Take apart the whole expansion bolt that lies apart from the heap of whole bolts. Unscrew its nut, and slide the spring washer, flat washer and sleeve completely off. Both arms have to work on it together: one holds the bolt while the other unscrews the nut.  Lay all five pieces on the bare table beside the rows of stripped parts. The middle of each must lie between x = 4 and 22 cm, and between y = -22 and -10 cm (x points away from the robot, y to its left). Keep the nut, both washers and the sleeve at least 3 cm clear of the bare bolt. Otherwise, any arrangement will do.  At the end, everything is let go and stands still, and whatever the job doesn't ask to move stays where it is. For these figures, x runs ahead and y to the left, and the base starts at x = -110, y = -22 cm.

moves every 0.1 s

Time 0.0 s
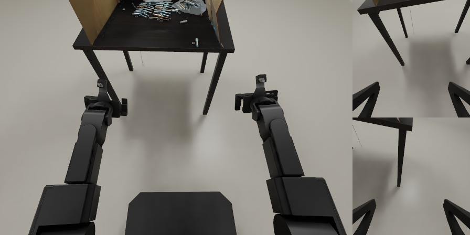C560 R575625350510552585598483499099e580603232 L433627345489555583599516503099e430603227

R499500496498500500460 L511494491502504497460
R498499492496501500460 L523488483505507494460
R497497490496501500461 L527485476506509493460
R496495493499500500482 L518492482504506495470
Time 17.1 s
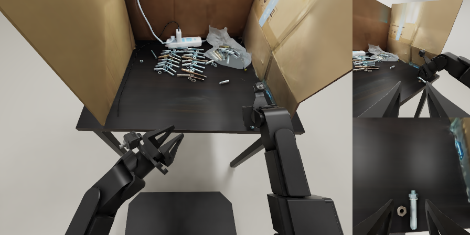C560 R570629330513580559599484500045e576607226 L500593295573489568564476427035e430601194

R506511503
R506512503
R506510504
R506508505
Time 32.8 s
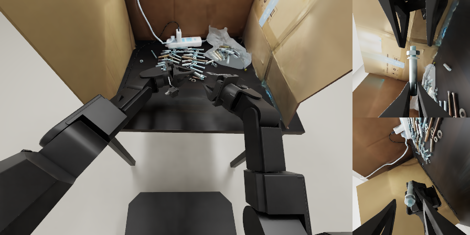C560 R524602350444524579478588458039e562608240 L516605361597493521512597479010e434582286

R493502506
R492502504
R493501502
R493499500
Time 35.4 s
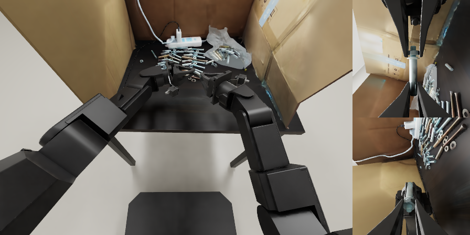C560 R520602352444523580514597481016e574605244 L516604361598492521512597480010e434582286

R500504498528487458490 L500503499
R500503499528487458490 L499503500
R499503499528486458490 L499503500
R499502499529486458490e533479519 L499503500
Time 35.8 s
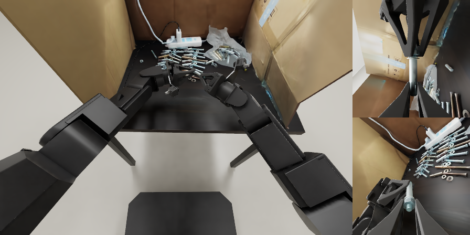C560 R521602352444524579569567528016e592597251 L516604361598492520512597480010e434582286

R498502499529486459490e527479518 L499503500
R498502499528487461490 L499503500
R498501499528486459490 L499502500
R498500499528486459490
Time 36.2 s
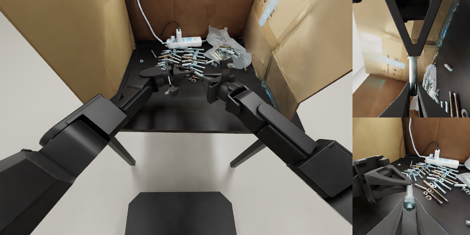C560 R521603352445524580582497558016e602588259 L516605361598493520512597480010e434582286

R498499499529486460490
R498499499529486460490
R498500499528486459490
R498499499528486460490
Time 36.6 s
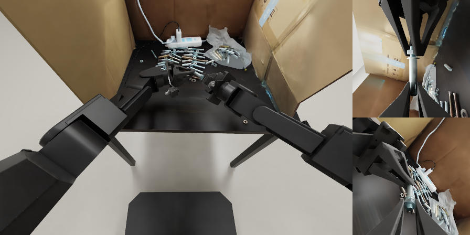C560 R521603352444524580545428553016e609577268 L516605360598493521512597479010e434582286

R498499499528486460490e507481516
R498500500528487460490e506481516
R498500499528487461490
R498500499528486459490
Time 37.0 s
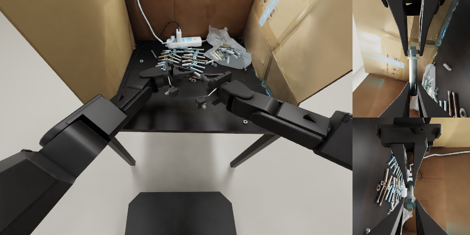C560 R521603352444524579482403516016e611569275 L516605361598493521512597479010e434582286

R499500499528487459490 L501498500
R498500498528487460490 L501498499
R499500498528487460490
R499500497528487459490
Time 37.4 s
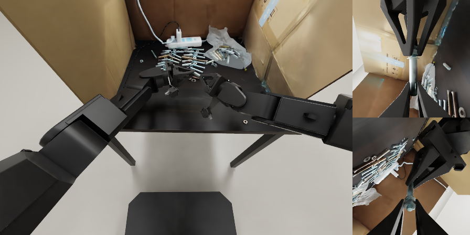C560 R521603352444524580429436469016e611558284 L515606361597493521511597479010e434582286

R499500498528487459490 L501499499
R500501498527487459490 L501499500
R499501498527487459490
R497500498515492477525e493489512
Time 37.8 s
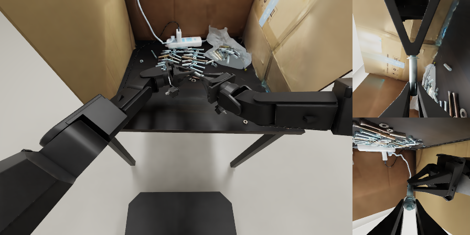C560 R521602352444524579419501442018e608549292 L516605361597493521512597479010e434582286

R498501498502498495525e498499502
R499500500500501501521
R499503498
R499504498
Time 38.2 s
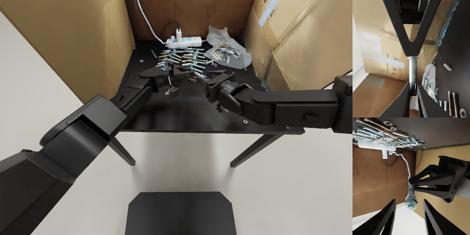C560 R521602352444524579419504442040e607548293 L516605361598493521512597479010e434582286

R498504497
R499502499
R499500500486506519500
R500500500473511538500
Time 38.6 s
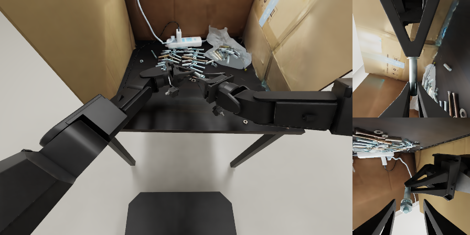C560 R519603351442525578418478447040e608551290 L516605360598493521512597479010e434582286

R503499501471514543500
R508501504470515542500
R507500505470515541500
R507501506470515541500
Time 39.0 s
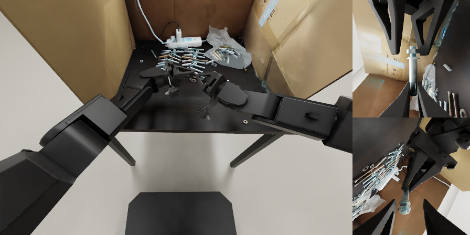C560 R519602350442524577448415488040e612562280 L516605360598493521512597479010e434582286

R505501505471515541500
R504503504470515541500
R499501502470514543500
R500500503470514543500e489533475
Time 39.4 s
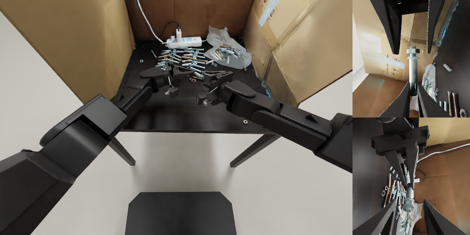C560 R520602351442524578511408537040e611573271 L516605360598493521512597479010e434582286

R501501503470514542500e487533474
R501501502470515542500
R500501502470514542500
R500500502470514543500
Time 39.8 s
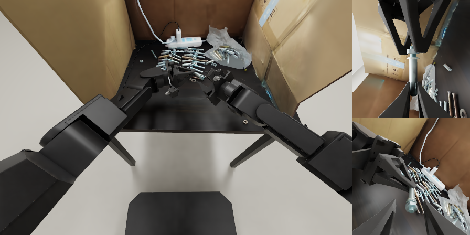C560 R520601351442524578567460563040e605584262 L516605360598493521512597479010e434582286

R501501503470515542500
R500503502470514542500
R499502501470514543500
R501502502469515543500
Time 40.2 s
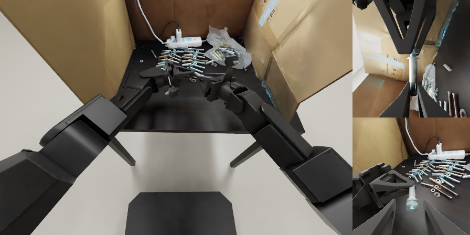C560 R521602351443524578580537547040e595595253 L516605360598493521512597479010e434582286

R500500501470514543500
R498497501471514543500e450528475
R499497501470514544500e443525477
R497492500471515546500
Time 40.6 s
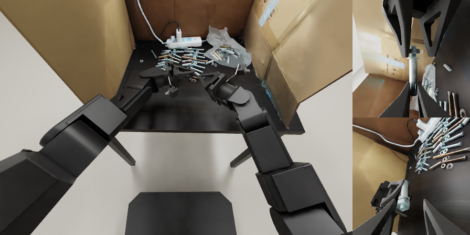C560 R521605351443527578542591500040e576605244 L516605360598493521512597479010e434582286

R499492501472515544500
R499491501472515544500
R499491501471515544500
R500489503472515544500
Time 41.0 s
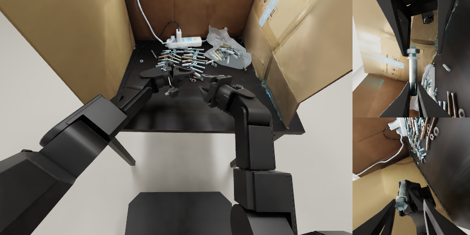C560 R520605350442527577477585453040e554608240 L516606360598493521511597479010e434582286

R502491505485510525500e466498506
R504491506498504507500e494499504
R503496502
R501496502
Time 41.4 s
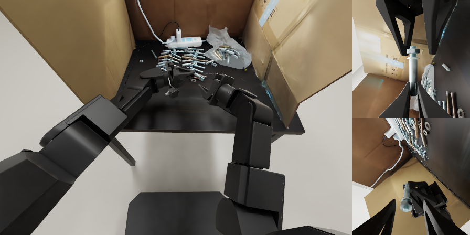C560 R521605351444526579462576448040e546608241 L516606360598493521511597478010e434582286

R499495502
R499495502
R499496502
R500496502
R500497502
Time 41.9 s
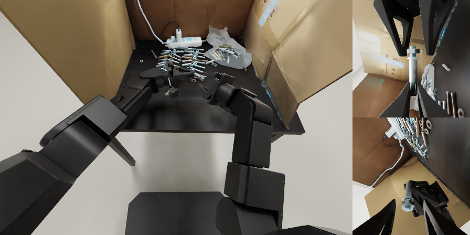C560 R521604351443525579462577448040e546608241 L516606360598493521511597478010e434582286

hold
hold
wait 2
R502499499501501500500
R503499498
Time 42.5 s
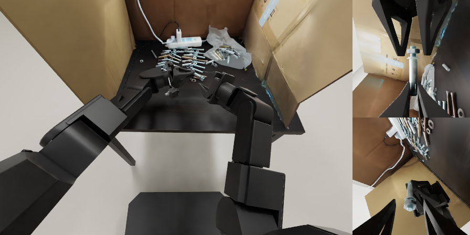C560 R521603351444524579462577449040e546608242 L516606360598493521511597478010e434582286

R503501497500501500460
R502503497500501500460e507502496
R501503498500501501475e507502496
R502504498500500500485 L500503497
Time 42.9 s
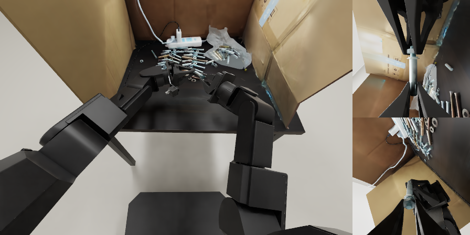C560 R521602351444523579462578450016e549608241 L516604361598493521512597480010e434582286

R501505497499500500485 L500503498
R502505497499500500485 L500503498
R502505498512495481490 L500503498
R502505498525489462490 L500503498
R501505497529486454490 L500503498
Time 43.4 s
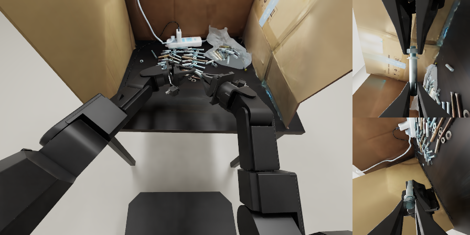C560 R521601351444522580496596471016e562608241 L516604361598492520512597480010e434582286

R499506498529486455490 L500503499
R498506498529486456490 L499504499
R498507499528486456490 L498504500
R500504501529487456490 L498501502
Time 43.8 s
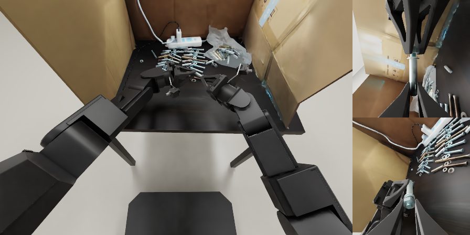C560 R522603350445523580559579518016e584602245 L517605360598492520512597479010e434583286

R500501503530487456490 L498500503
R500501503530487456490 L498500503
R500500503530486456490 L498500502
R499500503529486456490 L498500502
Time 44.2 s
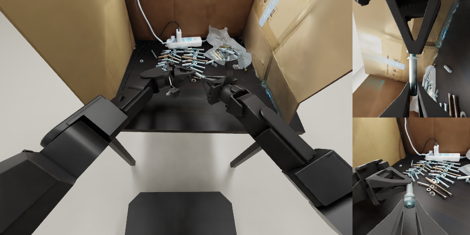C560 R522603350445524580583510555016e599592253 L517605360598492520512597479010e434583286

R499499503530487457490e520478522 L499500502
R499498502530487458490e516480520
R499498502529487458490
R498497501530486457490
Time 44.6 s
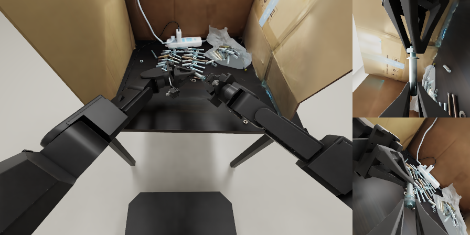C560 R522603351446524580553435555016e607583262 L516605360598492520512597479010e434582286

R498497501530486458490
R498498500530486458490
R498498500530486457490
R497498500529486457490
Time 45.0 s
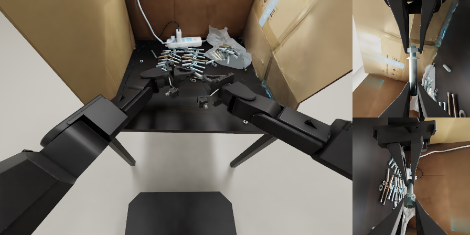C560 R522603351445523580488403520016e611573271 L516606360598493521512597479010e434582286

R497498499529486457490
R497498498529486457490 L501498500
R497499498529486457490e501476520 L501498499
R498500497529486457490e499477520
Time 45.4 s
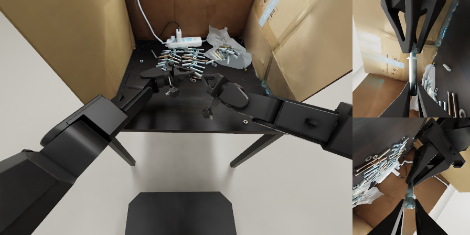C560 R522602351445523581430434472016e612563280 L516606360598493521512597479010e434582286

R499500498529486458490
R499501498529486457490
R499501498529487457490
R499502499515492475525
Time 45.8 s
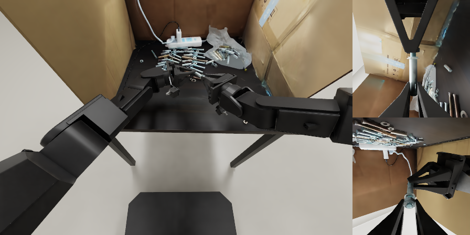C560 R522601351444522580418500443017e610553288 L516605360598493521512597479010e434582286

R498503499502498494525
R499502500500500499521
R498502500
R498502499
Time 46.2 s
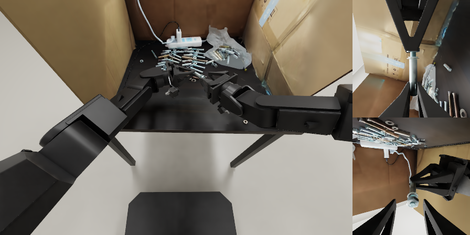C560 R523601351445523580418504443039e610552289 L516605360598493521512597479010e434582286

R497501500
R499502500
R499501500487505519500
R499501500473511538500
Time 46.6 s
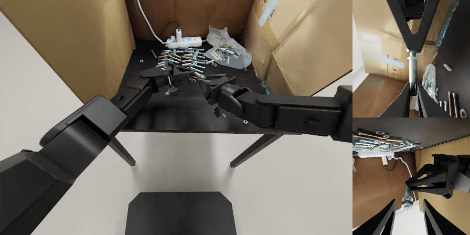C560 R520603349443525578418479447039e610554287 L516605360598493521512597479010e434582286

R503497503471514543500
R506497505471515543500
R508499506471516542500
R507501505471515542500
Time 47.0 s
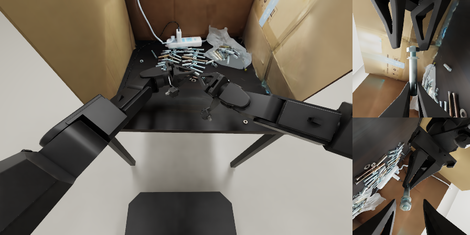C560 R521602349442524578448416488040e613565277 L516605360598493521512597479010e434582286

R505502505471515542500
R503501505470515543500
R502501504470514543500
R503501504471514542500
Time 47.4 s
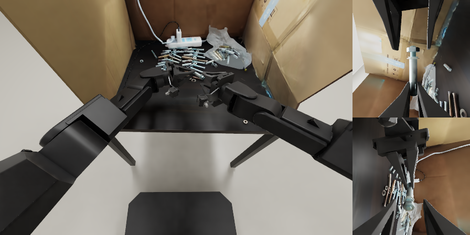C560 R521601349442524578511408537040e611576268 L516605360598493521512597479010e434582286

R503501505471515542500e484533473
R503502504470515543500e481533472
R503502503469515544500
R505503503470515542500
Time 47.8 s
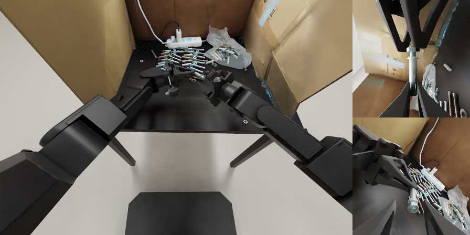C560 R520601349442523578567459562040e604587258 L516605360598493521512597479010e434582286

R505502504470515542500
R503504503469515543500
R504504503470515543500
R504504502470515543500
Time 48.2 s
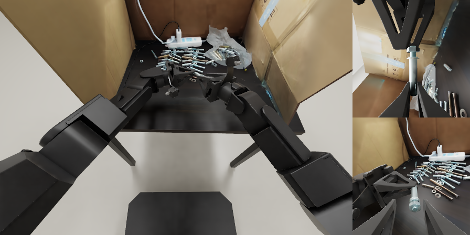C560 R521601350442522579580537548040e592597249 L516605360598493521512597479010e434582286

R504504502469515543500
R503501501470514543500
R502499501470514544500e442522479
R503496501470515544500e438518482
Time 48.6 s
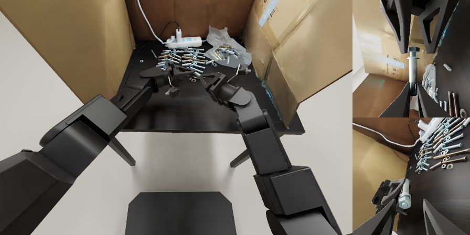C560 R521604350443526578543591501040e573606242 L516605360598493521512597479010e434582286

R501493501471516545500
R503493501472515544500
R505494501471516544500
R505493503471516544500
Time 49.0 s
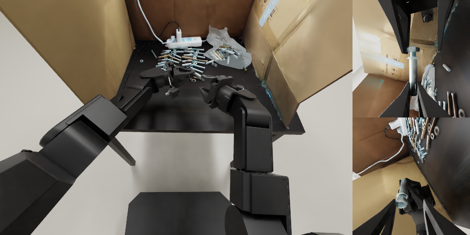C560 R520605349442526577477586454040e550609239 L516606360598493521511597479010e434582286

R505492505485510526500e471497507
R507493505498505507500e498500503
R508501501
R505500501
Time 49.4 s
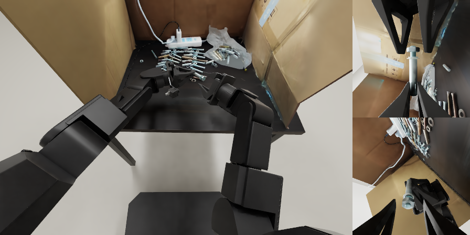C560 R521603350443523579461577449040e543608240 L516606360598493521511597479010e434582286

R503500501
R503500500
R503500500
R503499500
R502500500
hold
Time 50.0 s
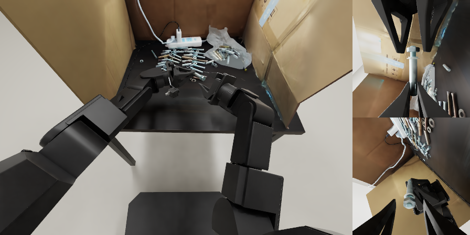C560 R521602350444523579461577450040e544608240 L516606360598493521511597479010e434582286

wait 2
R502501500
R503502500499501499500
R502502501499501499460
R500500501500500500460e508501499
R499499500501500501476e508501499
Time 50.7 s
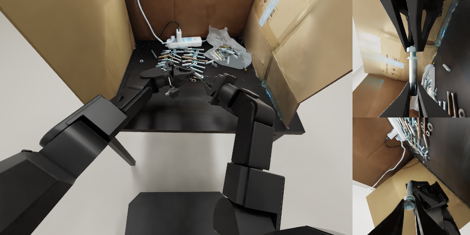C560 R522603350445525579462577449015e544608241 L516605360598493521511597479010e434582286

R500501499501499500486
R499500500500500501486
R499501500500500501486
R499500500513494482490
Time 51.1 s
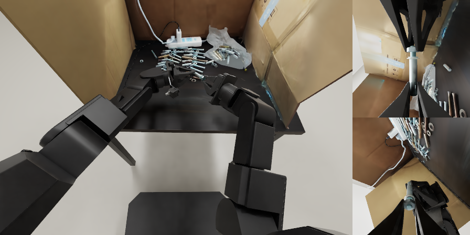C560 R522602351445524580466581452015e549608241 L516605361598493521512597480010e434582286

R499500500526488463490
R500505497529485453490 L499502499
R498506497529485455490 L499503499
R498506497528486456490 L500503499
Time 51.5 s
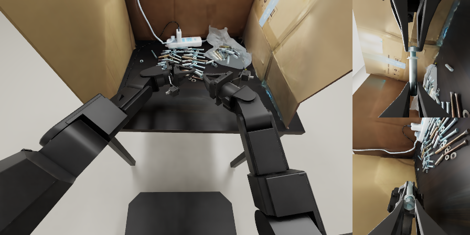C560 R522601351445523580530595494015e572606241 L516604360598492520512597480010e434582286

R499508497528486455490 L500503499
R499505499528486455490 L499503501
R499504501529486455490 L498502502
R499503501529486456490 L498502502
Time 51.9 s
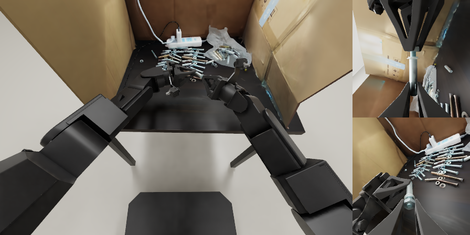C560 R523602350445523581578548540015e592598247 L517605360598492520512597479010e434582286

R499503501528486456490 L498501501
R499502501529486456490
R500502501529486456490
R500502501529486457490e520478521
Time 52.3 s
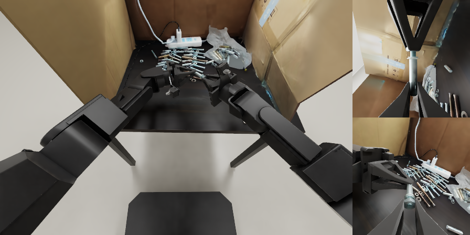C560 R522602350445523580574469560015e604588257 L517605360598492520512597479010e434582286

R500501501529486457490e516478519
R500501501528487458490
R500501501529487457490
R501501501530487456490
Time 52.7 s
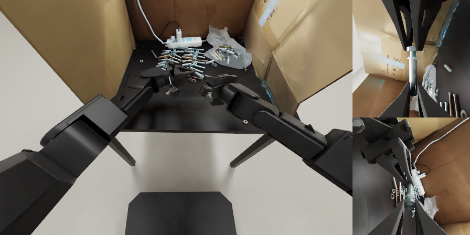C560 R522602350445523580522411541015e609579265 L516605360598493521512597479010e434582286

R500501500529486457490
R501501500528487457490
R503501501529487456490
R502501500529487456490
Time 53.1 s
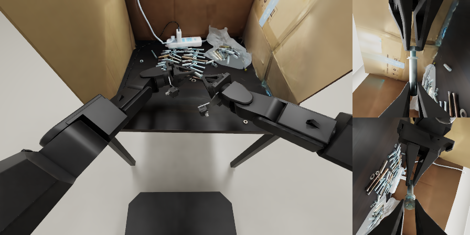C560 R522602350444524580456411495015e612568274 L516605360598493521512597479010e434582286

R503501500529487456490
R502501500529487457490
R503501500529487457490
R502501500529487456490
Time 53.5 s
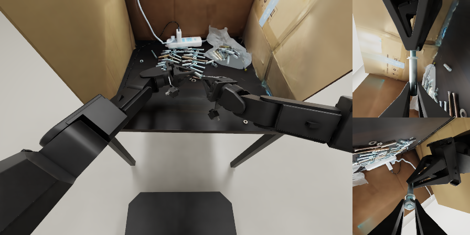C560 R522602350445523580418467453015e612558283 L516605360598493521512597479010e434582286

R503501500529487456490
R502501500516493475526e495485513
R500502500503498494526
R500501501499500500522
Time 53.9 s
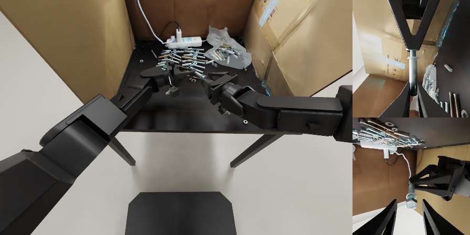C560 R523601350445524580418504442038e610552288 L516605360598493521512597480010e434582286

R500503500
R500502500
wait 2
R500502499487506519500
R499502499474512538500
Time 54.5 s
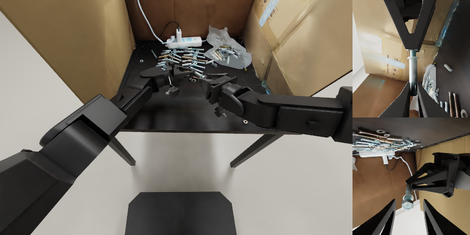C560 R521602349444525579418478448040e611554286 L516605360598493521512597479010e434582286

R503501501471514543500
R506500504471515542500
R509499507472516541500
R506501505471515542500
